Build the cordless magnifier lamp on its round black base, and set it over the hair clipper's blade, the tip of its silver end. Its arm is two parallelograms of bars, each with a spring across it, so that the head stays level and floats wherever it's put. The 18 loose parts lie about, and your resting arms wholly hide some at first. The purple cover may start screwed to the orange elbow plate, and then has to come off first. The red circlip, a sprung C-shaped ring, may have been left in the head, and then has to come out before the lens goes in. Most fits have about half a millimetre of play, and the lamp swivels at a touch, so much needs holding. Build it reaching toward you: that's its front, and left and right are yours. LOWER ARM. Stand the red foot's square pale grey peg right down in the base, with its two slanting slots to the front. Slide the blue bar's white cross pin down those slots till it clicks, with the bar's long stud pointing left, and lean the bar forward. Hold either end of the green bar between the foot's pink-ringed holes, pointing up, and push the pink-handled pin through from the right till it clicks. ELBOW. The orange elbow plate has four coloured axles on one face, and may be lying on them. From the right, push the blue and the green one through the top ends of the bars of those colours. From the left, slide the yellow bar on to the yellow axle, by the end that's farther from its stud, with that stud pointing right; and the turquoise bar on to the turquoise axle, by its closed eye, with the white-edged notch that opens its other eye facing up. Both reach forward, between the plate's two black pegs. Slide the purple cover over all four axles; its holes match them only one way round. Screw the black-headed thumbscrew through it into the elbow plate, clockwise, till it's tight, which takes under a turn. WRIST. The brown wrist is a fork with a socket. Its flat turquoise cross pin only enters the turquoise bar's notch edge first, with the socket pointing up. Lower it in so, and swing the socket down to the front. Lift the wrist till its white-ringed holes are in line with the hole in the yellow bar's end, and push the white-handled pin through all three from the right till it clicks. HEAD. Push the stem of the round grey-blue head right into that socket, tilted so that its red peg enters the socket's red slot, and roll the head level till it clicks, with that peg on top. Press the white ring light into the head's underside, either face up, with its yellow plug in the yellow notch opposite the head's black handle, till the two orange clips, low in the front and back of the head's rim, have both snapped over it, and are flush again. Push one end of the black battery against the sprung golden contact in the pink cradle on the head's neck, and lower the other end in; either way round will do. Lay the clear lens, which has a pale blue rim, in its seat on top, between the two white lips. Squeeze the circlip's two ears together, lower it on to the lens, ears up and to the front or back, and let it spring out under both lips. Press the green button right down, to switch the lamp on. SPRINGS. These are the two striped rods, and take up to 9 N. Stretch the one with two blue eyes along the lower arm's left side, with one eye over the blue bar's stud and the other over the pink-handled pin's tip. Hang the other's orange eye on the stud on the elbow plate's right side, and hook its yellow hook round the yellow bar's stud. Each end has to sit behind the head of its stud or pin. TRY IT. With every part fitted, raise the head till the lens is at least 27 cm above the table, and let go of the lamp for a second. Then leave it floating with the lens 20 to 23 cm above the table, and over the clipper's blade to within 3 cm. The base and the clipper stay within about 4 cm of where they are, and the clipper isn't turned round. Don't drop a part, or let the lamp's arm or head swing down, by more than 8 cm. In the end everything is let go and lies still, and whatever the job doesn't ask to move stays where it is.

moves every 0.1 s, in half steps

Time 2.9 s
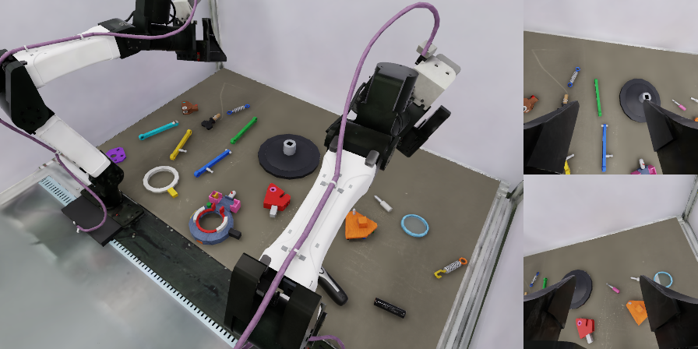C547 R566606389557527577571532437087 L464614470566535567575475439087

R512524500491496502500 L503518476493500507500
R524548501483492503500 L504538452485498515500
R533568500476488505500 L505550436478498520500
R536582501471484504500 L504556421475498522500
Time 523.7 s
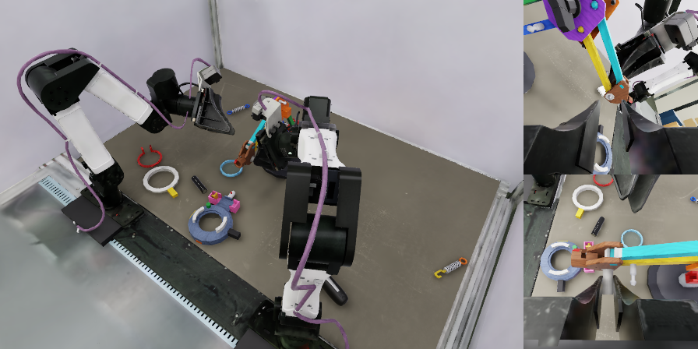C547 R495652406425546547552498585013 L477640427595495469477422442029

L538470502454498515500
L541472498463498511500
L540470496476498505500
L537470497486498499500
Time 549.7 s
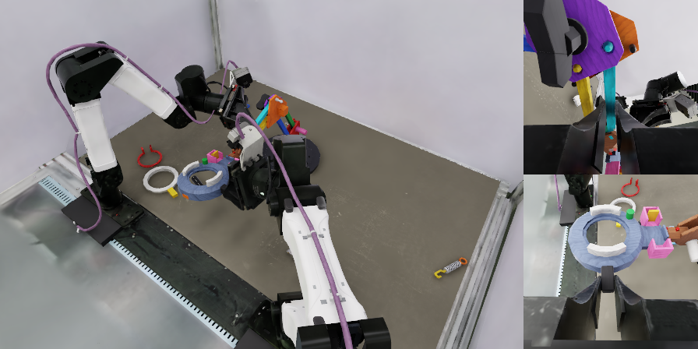C547 R480644374425537555563513577016 L493636425593494464481408466012

R493510496514502531490
R493510496514502531490
R493510496514502531490
R493508496511502525490
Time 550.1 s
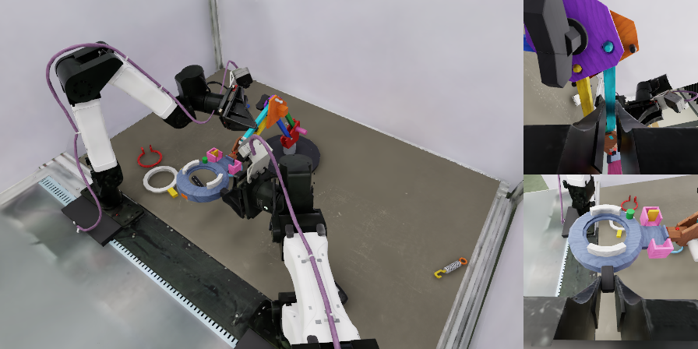C547 R480647374422521560563514577016 L493636425593495463481408466012

R495502497507500518490
R496498497502500513490
R498498498500500508490
hold
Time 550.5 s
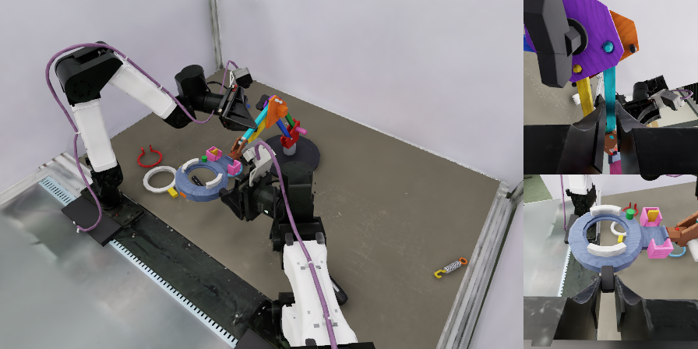C547 R479647374422518560563516576016 L493636425593495463481408466012

hold
hold
hold
hold
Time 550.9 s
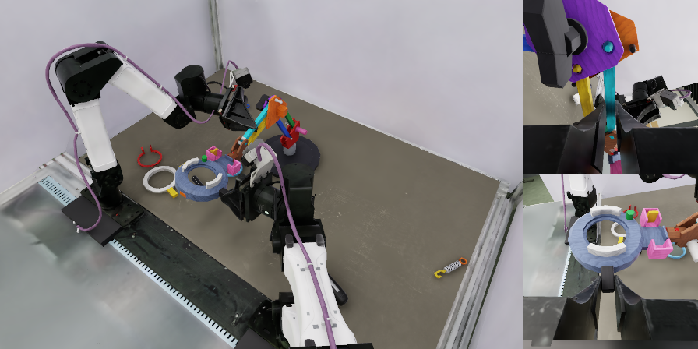C547 R479646374422516560562516576016 L493636425593495463481408466012

hold
hold
R496498499495500495490
R494494501492500490490
R496494501492500490490
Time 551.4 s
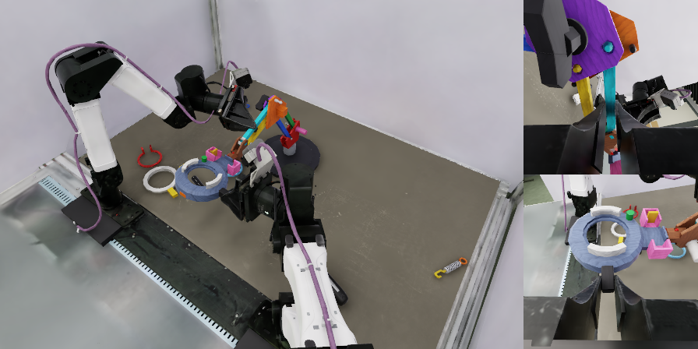C547 R479646374422517560563516576016 L493636425593495463481408466012

R496494501491500492490
R496494501495500495490
R496494501497500495490
R496494501
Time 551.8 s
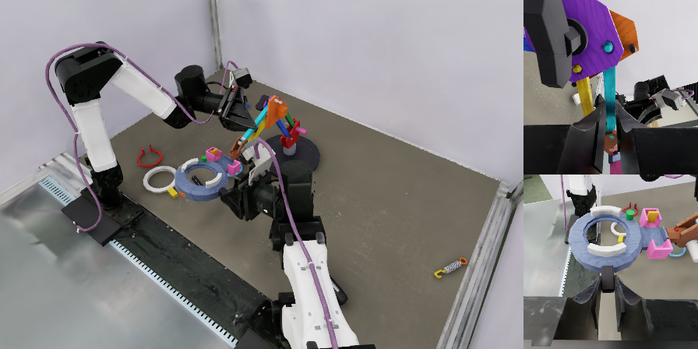C547 R479646374422518560563516576016 L493636425593495463481408466012

R496494501
R498494500
R498496500
hold
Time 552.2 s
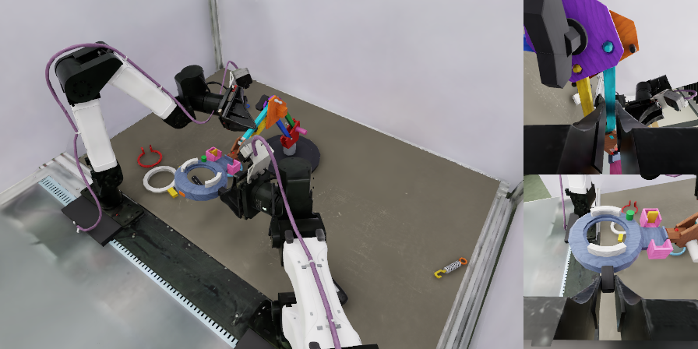C547 R479645374423521560564517575016 L493636425593495463481408466012

hold
hold
hold
hold
L502500502500500500518
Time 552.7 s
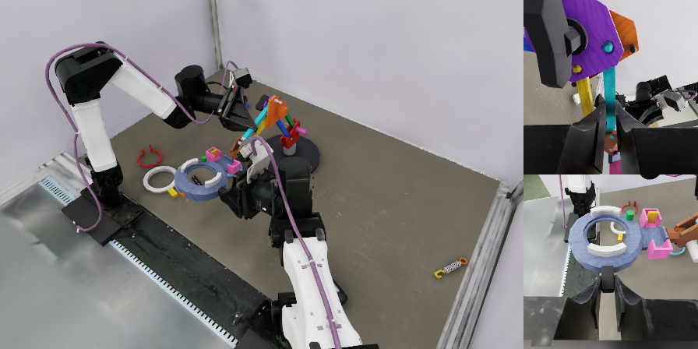C547 R479645374423521560564516575016 L493636425593495463481408466012

L502500502500500500518
L502500502500500500516
R491498492500492502490 L504496503
R486498487499488504490 L504494503
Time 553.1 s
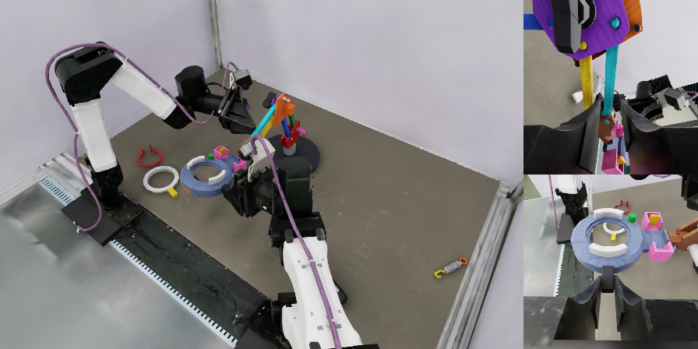C547 R481646376427522564568514572016 L492637424593496463482407467028

R486498487499488504490 L504494503
R489498485499488504490 L504494503
R490498488499490504490 L504494503
R494498491500494502490 L504494503
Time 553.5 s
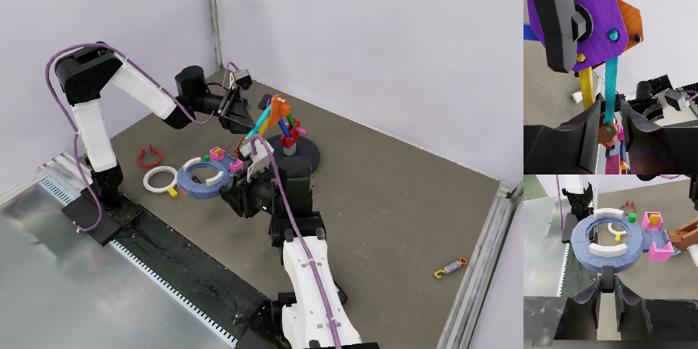C547 R479645374424521561564515575016 L492637424593496463482407467028

R497500495 L504494503
L504494503
L504494503
L504492503
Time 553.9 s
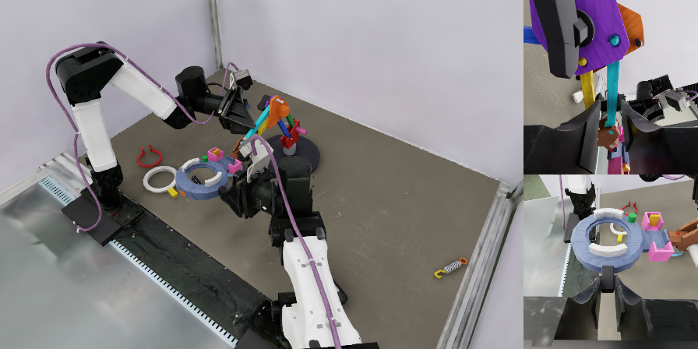C547 R479645374423520560563515576016 L493637425593496463483407467028

L504492503
L502492502
L500496500
hold
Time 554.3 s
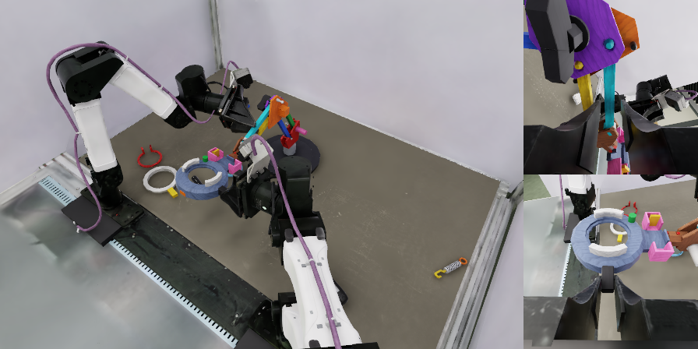C547 R479645374423520560563515576016 L493636425593495463481408466028

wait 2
R508502500 L473504513
R515500497500498500490 L444506523499498504500
R515500497 L438508522
R516502491500494500490 L432518513492490517500
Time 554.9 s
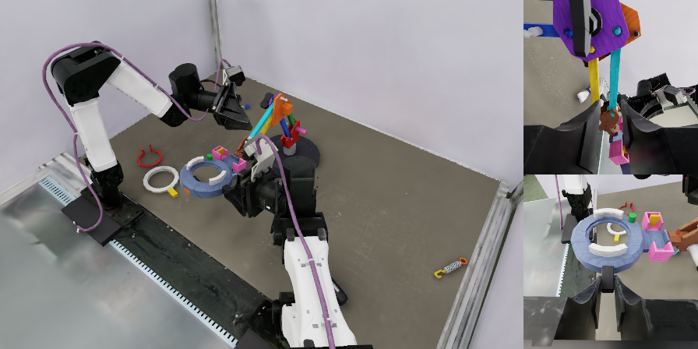C547 R481645375424520562565515575016 L487637430594496467483408465028

R513502486498488498490 L436522495488486528500
R514502482498486498490 L437538481484480540511
R516502483498486498490 L442552486482474547511
R514502480498486500490 L447570487479472553508
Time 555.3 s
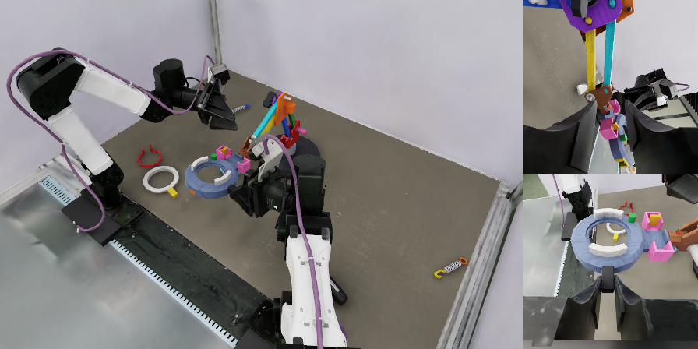C547 R485644374422520560563514577016 L478635427597506475498406467039

R512504480498484500490 L452586486474472558500
R506504481496486499490 L448594485471470561500
R499504484496488499490 L446594487473468562500
R495504485496490501490 L442592486474468560500
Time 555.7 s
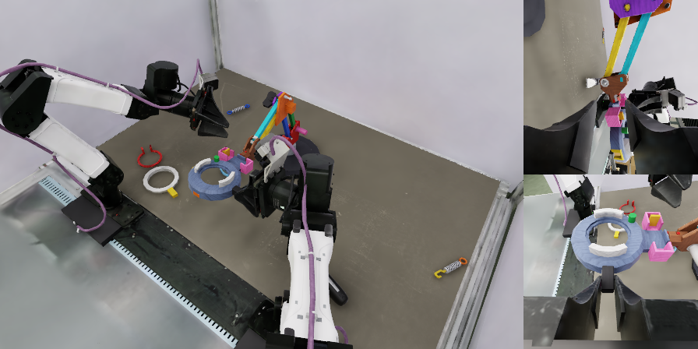C547 R486645373421520557560514579016 L472641427596525489523405478039

R495504487496492501490 L440592486476468560500
R494502489498494502490 L438594483476468560500
R496502489496494501490 L438594481475468562500
R496502491 L437590477476470560500
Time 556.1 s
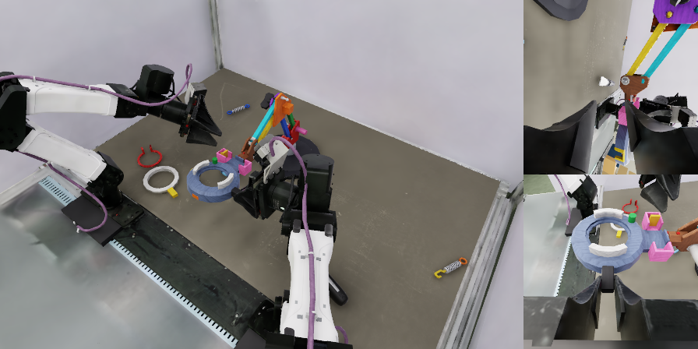C547 R486645372420520556559514580016 L467648426590543499543410489039

R497502493 L437584477474468560500
R499500496 L435578481474466558500
L436570485476464556500
L436562485477464554500
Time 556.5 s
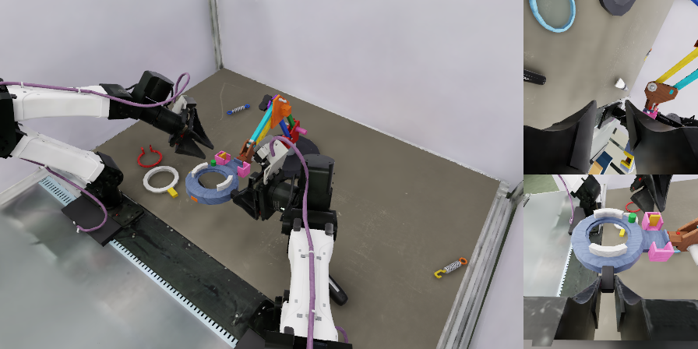C547 R486645372419521554558516580016 L460656424577564506564423504039

L438556485479466555500
L436556485479466553500
L434556485479466553500
L432558484479464553500
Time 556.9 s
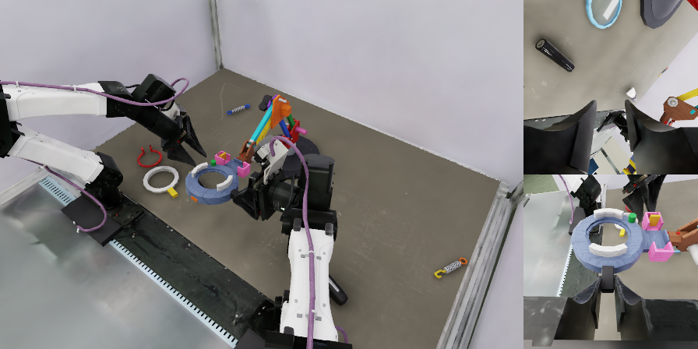C547 R486645372419521554558516580016 L453662422560579510577439520039

L430556482479464555500
L432554482479464555500
L430552484481464555500
L428556483480464557500
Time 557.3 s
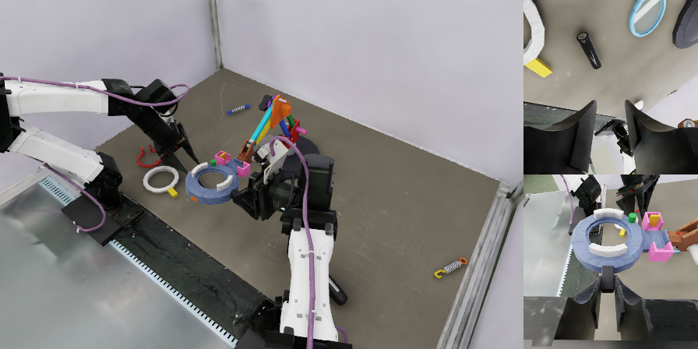C547 R486645372419521554558516580016 L448667420542590511583457536039

L424554483481464555500
L426550483481466553500
L430542484484468550500
L436534483487472544500
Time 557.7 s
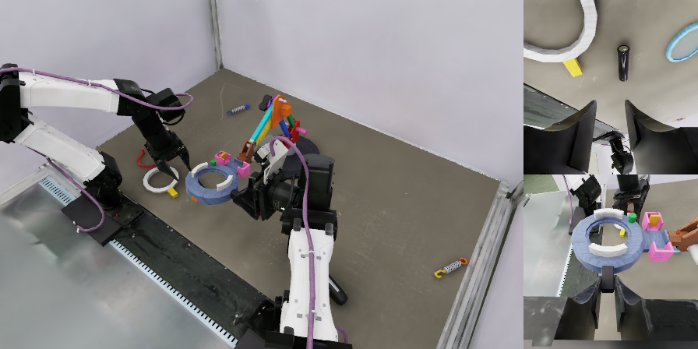C547 R486645372419521554558516580016 L442674419520598507583479551039

L444526483490478539500
L448522483491482533500
L450520486492484531500
L450518486492486529500
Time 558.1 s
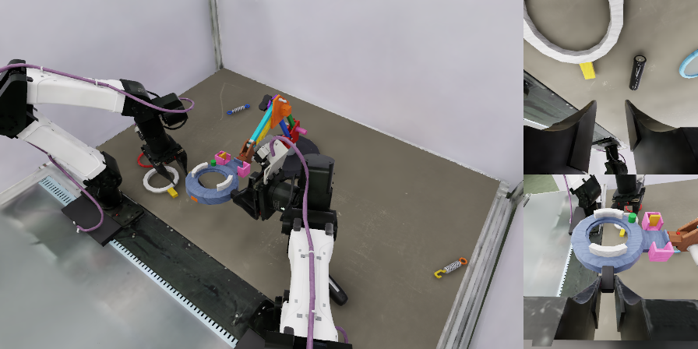C547 R486645372419521554558516580016 L439676418510599505581489558039

L450518486492488529500
L450518484492488531500
L454516485492490527500
L460512486493492523500
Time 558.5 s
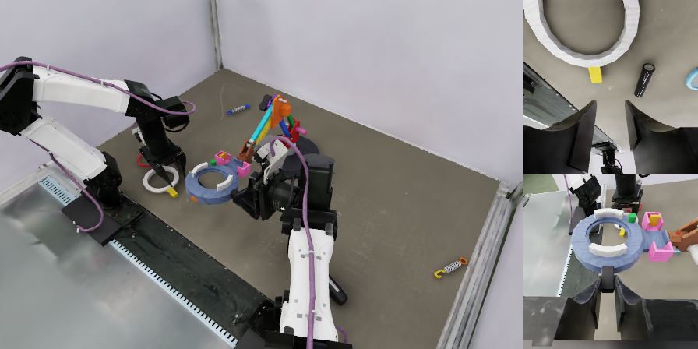C547 R486645372419521554558516580016 L437678418504600503578495562039

L464506487496496520500
L466504487496498518500
L466504487496498518500
L466504487497498516500
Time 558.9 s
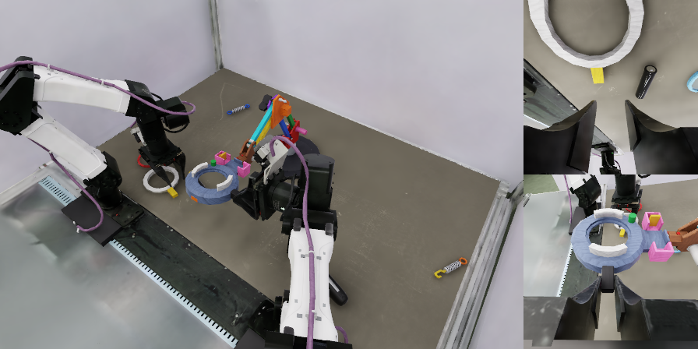C547 R486645372419521554558516580016 L436678418502600503578496563039

L470504488497500516500
L475504491498500512500
L483502494498500508500
L490502498
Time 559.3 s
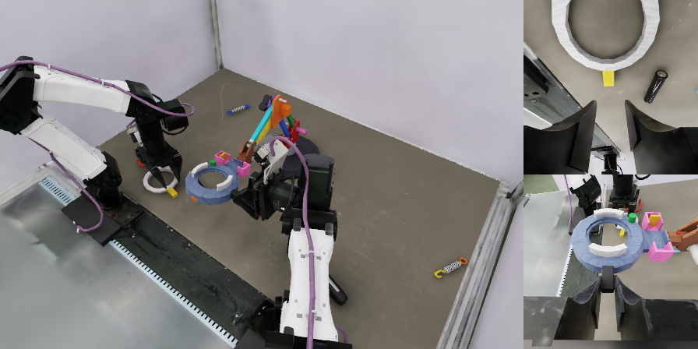C547 R486645372419521554558516580016 L433678417497600502578501563039

L496502499
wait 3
L502518500
L502532500502502500500
L502544498
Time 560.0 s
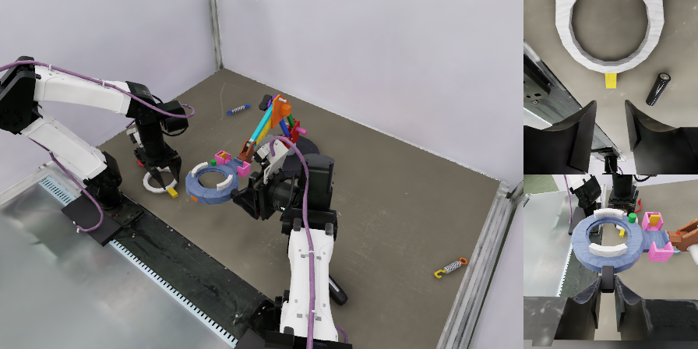C547 R486645372419521554558515580016 L432680416495600501578503563039

L502548498504502501500
L506534501
L509528504
L509524504
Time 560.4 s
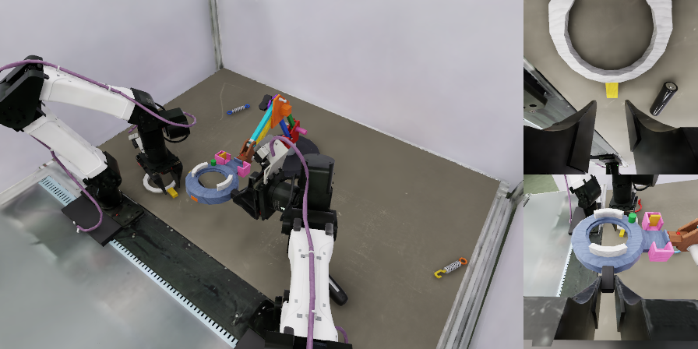C547 R486645372419521554558515580016 L433684416495600503578502562039

L504528503
L502526500
L502524500
L502526502
